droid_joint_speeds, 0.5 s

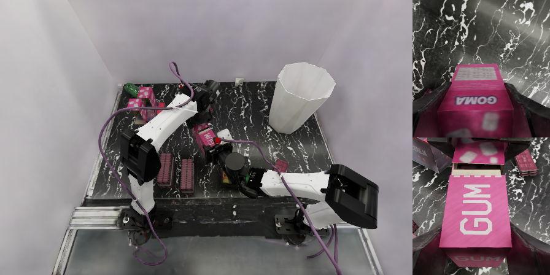R joints 66 89 42 39 35 6, 263 55 190, 85 51 -11, 51 -86 -1, 54. L joints -35 111 107 -70 -26 -56, 370 115 179, 45 23 -87, 45 -89 0, 54. Camera -103 45 850, 51 4 -86, 3 -100 -2

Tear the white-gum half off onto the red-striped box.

[0.07, -0.08, -0.08, 0.00, 0.06, 0.00, 0.86, 0.28, 0.25, 0.38, 0.06, 0.03, 0.27, 0.86]
